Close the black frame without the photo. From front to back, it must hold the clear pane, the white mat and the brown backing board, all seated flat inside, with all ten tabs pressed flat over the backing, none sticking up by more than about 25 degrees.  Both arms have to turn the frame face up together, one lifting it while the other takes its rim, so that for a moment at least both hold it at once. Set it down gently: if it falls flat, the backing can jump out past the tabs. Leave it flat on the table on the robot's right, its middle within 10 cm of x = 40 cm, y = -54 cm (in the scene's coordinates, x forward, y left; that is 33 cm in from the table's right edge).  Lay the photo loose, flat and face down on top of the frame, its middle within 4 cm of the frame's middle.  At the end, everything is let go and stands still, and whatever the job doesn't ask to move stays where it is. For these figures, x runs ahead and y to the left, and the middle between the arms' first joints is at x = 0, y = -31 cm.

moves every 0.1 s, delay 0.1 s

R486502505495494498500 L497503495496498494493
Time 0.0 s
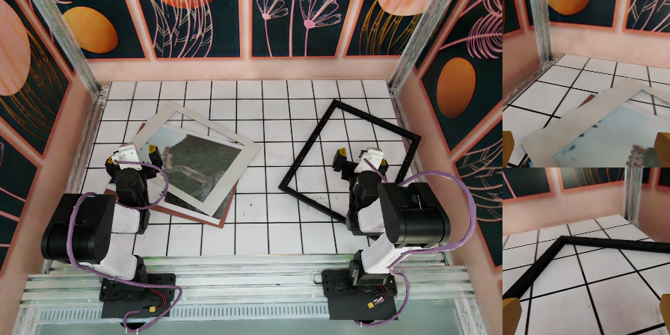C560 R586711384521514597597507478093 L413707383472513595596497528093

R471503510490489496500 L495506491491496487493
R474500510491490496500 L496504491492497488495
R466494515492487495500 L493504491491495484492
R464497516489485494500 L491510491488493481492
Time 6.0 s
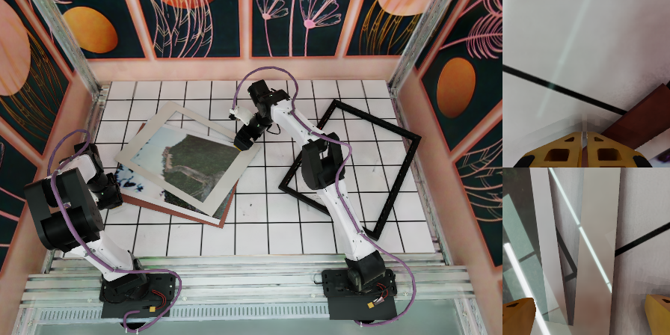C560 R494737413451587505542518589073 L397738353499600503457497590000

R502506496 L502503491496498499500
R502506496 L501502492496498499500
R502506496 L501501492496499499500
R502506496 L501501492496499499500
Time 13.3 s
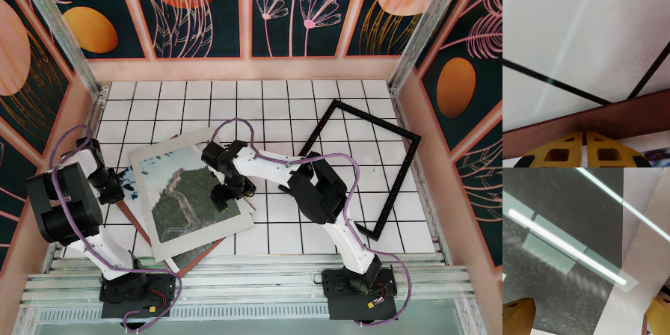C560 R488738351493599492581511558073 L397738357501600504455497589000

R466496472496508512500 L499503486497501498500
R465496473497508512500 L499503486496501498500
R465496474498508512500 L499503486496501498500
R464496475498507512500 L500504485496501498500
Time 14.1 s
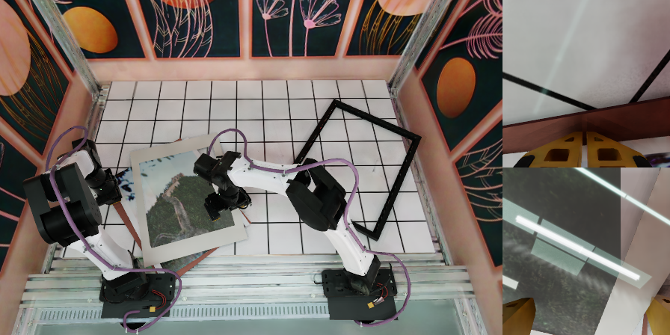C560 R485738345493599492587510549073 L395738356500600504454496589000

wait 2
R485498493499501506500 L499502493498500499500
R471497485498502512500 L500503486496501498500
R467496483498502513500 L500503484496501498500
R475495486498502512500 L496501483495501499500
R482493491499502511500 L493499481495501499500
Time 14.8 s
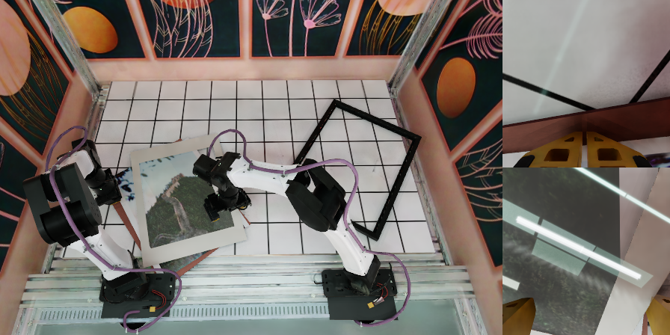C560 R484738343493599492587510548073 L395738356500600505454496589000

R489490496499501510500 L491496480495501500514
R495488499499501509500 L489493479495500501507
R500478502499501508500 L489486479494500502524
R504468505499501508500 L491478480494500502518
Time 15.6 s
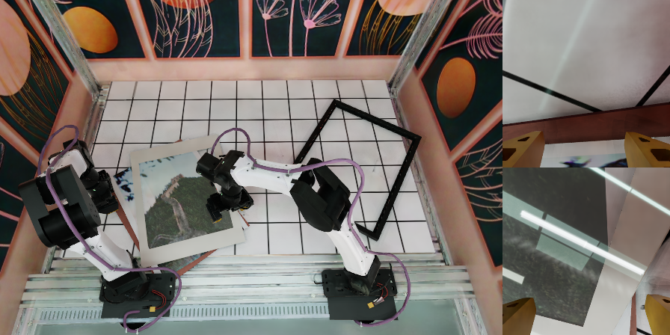C560 R488733343492599487587513547073 L393732354503600503454499589064

R508443515504501508500 L492466486497500503516
R503455511504501508500 L493475484496500503500
R501465507504501507500 L494482484496500503500
R499469507504501507500 L493484487497500503500
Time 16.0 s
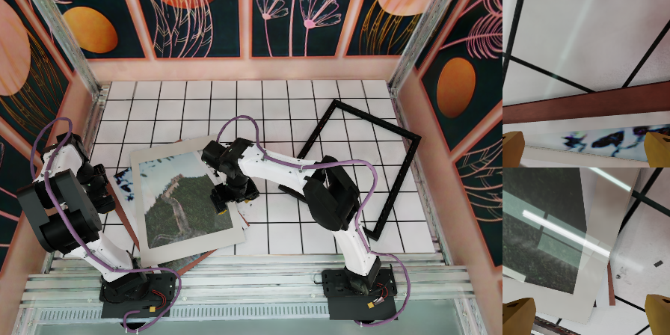C560 R490726345492599487587514547073 L393728353503600502454500589079

R497469508505501508500 L492484489498500504500
R496469509505501509500 L491484490499500504500
R496471509505501509500 L492485491499500504500
R496476508504501507500 L494490493499501503500
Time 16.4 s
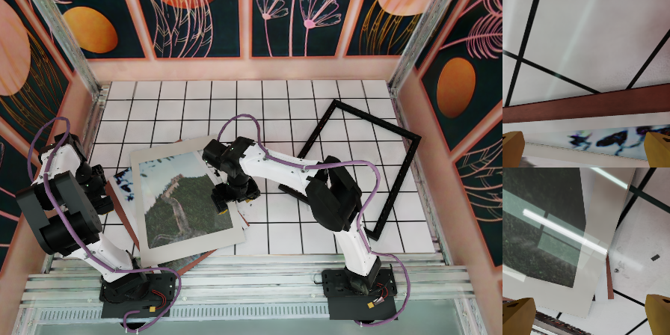C560 R490722345488599489587516547073 L392724351501600502454499589079

R497486505503501504500 L497496495
R498497502 L500501497
R500503499
R500504499
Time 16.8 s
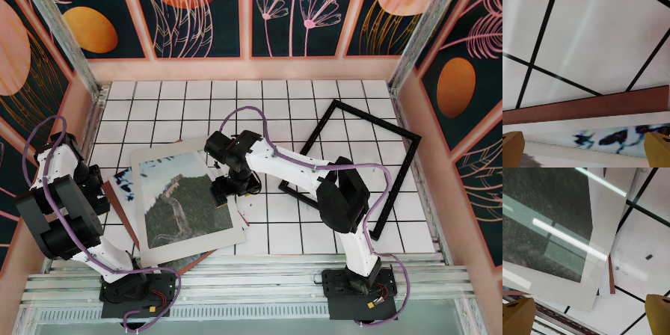C560 R489718347484598492586518547073 L391723350500600500455500589079

R500504499
R500504499
R500504499
R500504500
R500504499
R500504499
R500504500
R501503500
R501503500
R501503500
R501503500
R501503500
R501503500
R497506486503499500494
R493509472506497499494
R489507461510496500500
R484493472512497504500
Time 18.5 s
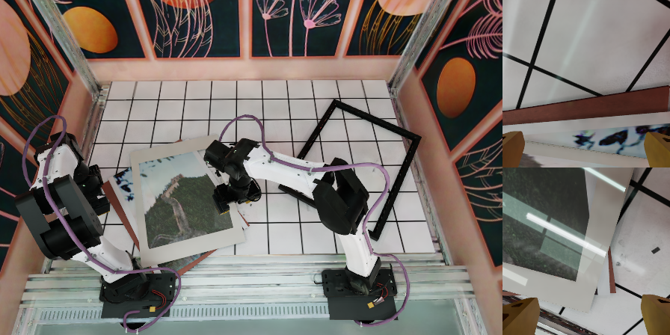C560 R491725338491599490586513550067 L391723350500600500455500589079

R481485477515498507500
R481486480516500507500
R483492474516499505500
R485492478513499505500
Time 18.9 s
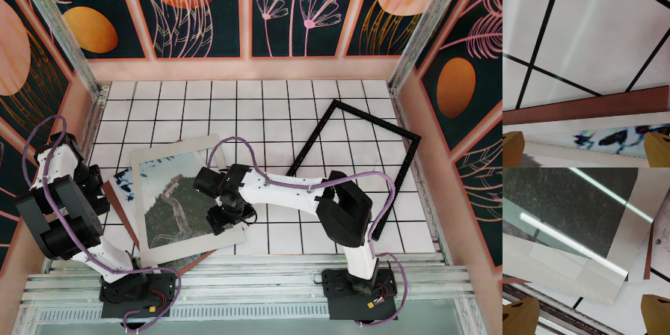C560 R487725327490600500583508555067 L391723350500600500455500589079

R485492478513499505494
R485491478515500506494
R483492472516500506500
R485490478513500506500
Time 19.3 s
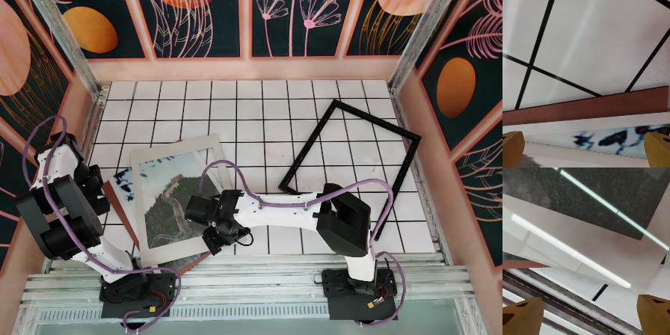C560 R484728317491599509580502560062 L391723350500600500455500589079

R484497481513500506500
R485503487512501506500
R488504492511502505500
R490510496508501505500
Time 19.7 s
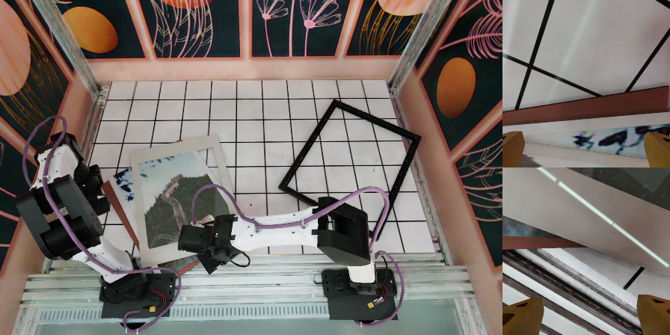C560 R481729309489598516578499562062 L391723350500600500455500589079

R491515503506502504500
R494520507505502502500
R493518507504502502500
R493517506504501502500
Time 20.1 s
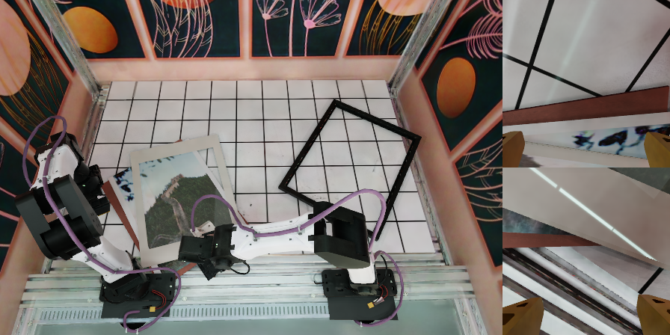C560 R480734308487597518579499561062 L391723350500600500455500589079

R494514506504501502500
R495510506504501502500
R496510506504501501500
R497510506503501501500
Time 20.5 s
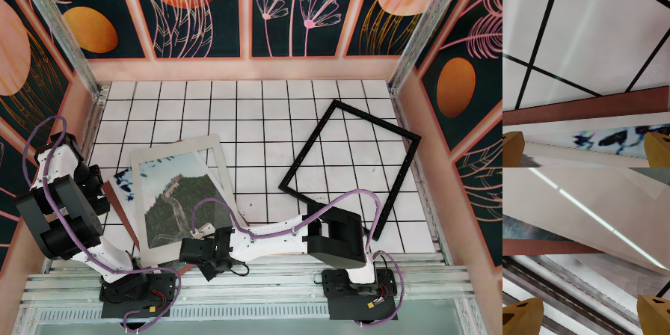C560 R480737308486597519579499561062 L391723350500600500455500589079

R497512506503501500500
R498512505503501500500
R498510504503501500500
R498507505503501500500
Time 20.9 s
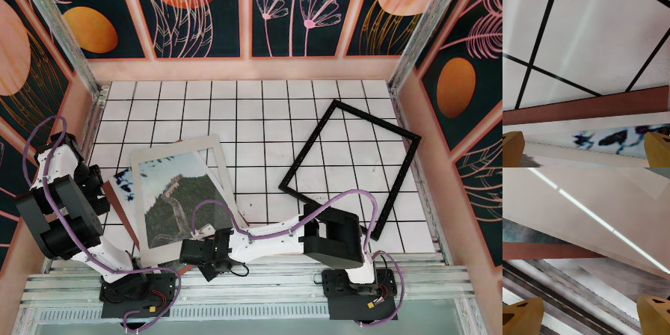C560 R480739308487597519579499561062 L391723350500600500455500589079

R498507505503501500500
R498506505503501500500
R498506505503501500500
R498506505503501500500
R498506505503501500500
R498506505503501500500
R497506506500501498500 L507499511501508501495
R497506506497501496500 L514499523502516502495
R495505505494500494500 L519499534503522503491
R495504505492500493500 L519496541505526504494
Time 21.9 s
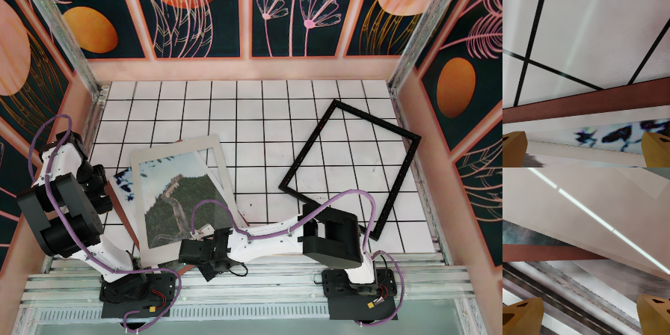C560 R479739308488598517579499561062 L396725353501600498465502594073

R497504505491500492500 L515492545508527505491
R500504503490499492500 L515490546509527506494
R500503504492499493500 L515490545508528506491
R499503506495498495500 L516491546508528506493
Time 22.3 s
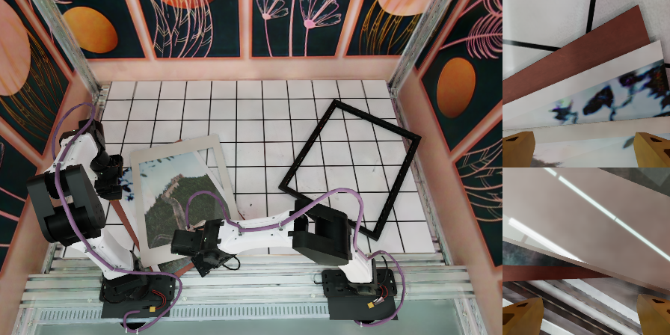C560 R477739310493599510580500560062 L403725364499600503490497599062

R497503508498498497500 L515491546507528507490
R495502509 L515492546507528507494
R494502511 L516491546508529508491
R492501512500499499500 L515491545508529508494
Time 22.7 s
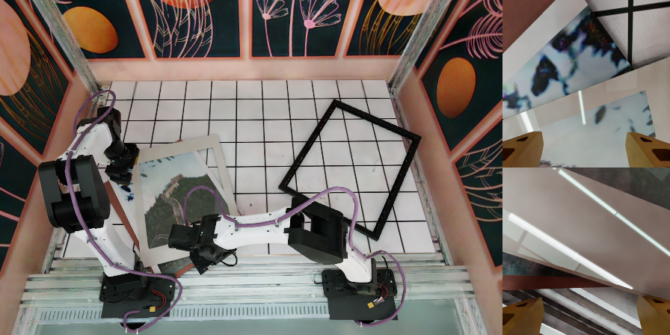C560 R475739312494599508580500560062 L410725376498600508518493598051

R492501513 L515491545508529509491
R492501513501500500500 L515491547508528509493
R491501513 L516491547508528509490
R489501515 L517490548508529509494
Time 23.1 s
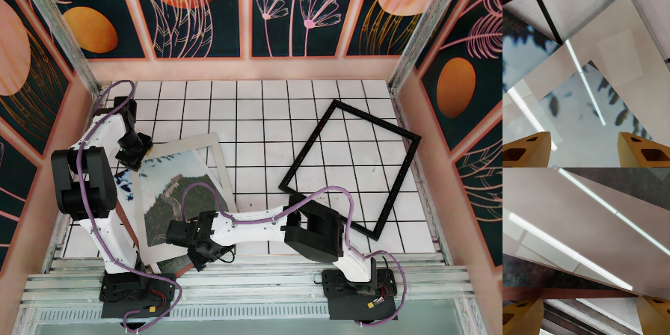C560 R474738313494600507580500560062 L417725387497599512544490589039

R487501517 L517490547509529509491
R486502518503501501500 L517490547509529509494
R486502518503501501500 L517491546508529509491
R488503517 L518490548509529509493
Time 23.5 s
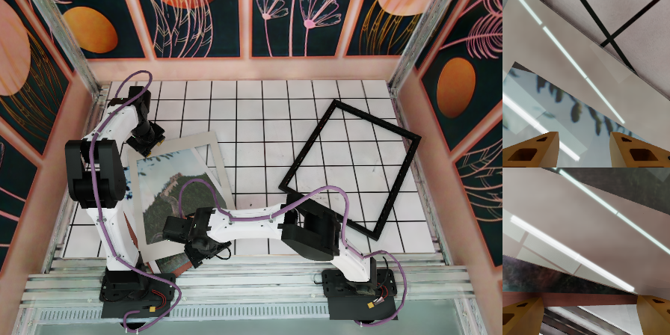C560 R471738315493599507581501559062 L423725398497598518567489574029

R490504516 L519491547509529509490
R491504516 L520491545508529509494
R492505516 L520491546508529510491
R492505516502500499500 L520491545508529510494
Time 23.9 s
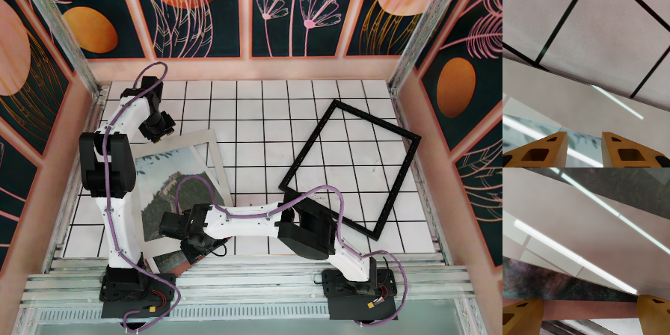C560 R468737317492599508581502558062 L430725411498597525585488552018

R493505516 L520491542507529510491
R493506516 L520492540506529510494
R494506515 L520493538506529511495
R494506515502500498500 L521496535505528511500
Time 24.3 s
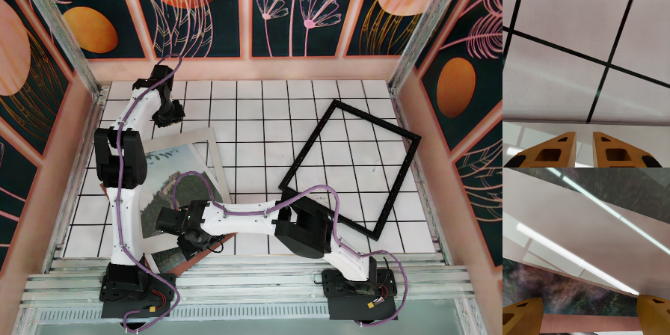C560 R466737320491599508582503557062 L437724426500594533596491527006

R495506514 L517505527503524510494
R495506514502500498500 L513513520501520509500
R495506515502500498500 L506524510499513507500
R495506515502500497500 L502530505498508505500
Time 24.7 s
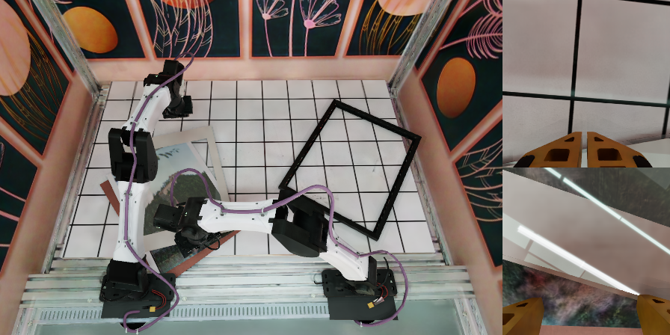C560 R464737322491599508582503557062 L441729432501594534600497507000

R495506515502500497500 L501524504498505503500
R495507515502500497500 L501520504499503503500
R496507515502500497500 L502515505500503502500
R498507513502500497500 L502506507501502502500
